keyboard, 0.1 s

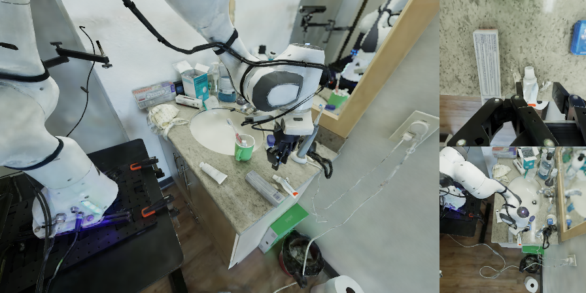R 209 434 366, 6 99 -11, 78 2 62, 43. Camera 518, 1 70 72, 100 -1 0

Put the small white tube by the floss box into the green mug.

> a1
